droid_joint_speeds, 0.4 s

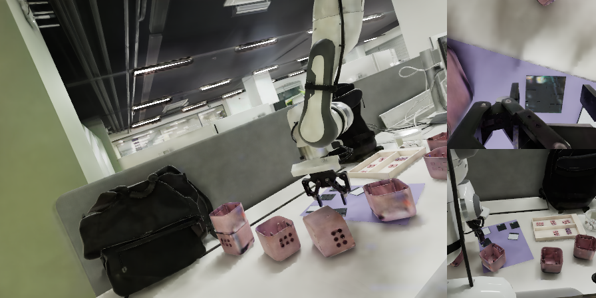R joints 8 27 6 -132 -7 159 74, 505 130 51, 0 0 -100, 81 58 0, 66. Camera -83 600 399, 95 -30 -7, -31 -88 -36

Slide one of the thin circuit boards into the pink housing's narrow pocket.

[-0.01, 0.00, 0.01, 0.00, -0.01, 0.00, 0.01, 0.21]
